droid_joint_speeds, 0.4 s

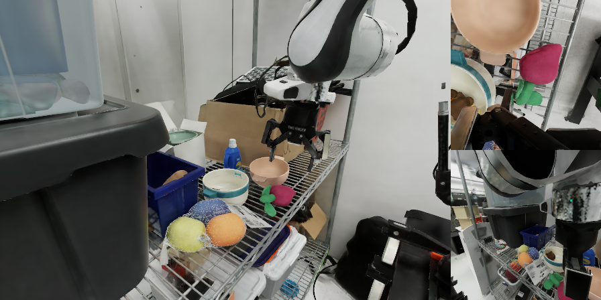R joints -12 28 -1 -121 4 156 -125, 588 -138 114, 11 0 -99, -95 -30 -10, 84. Camera 344 340 360, 65 -67 -37, -72 -69 -1

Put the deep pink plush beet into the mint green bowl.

[-0.05, 0.08, 0.05, 0.04, -0.01, 0.03, -0.12, 0.00]
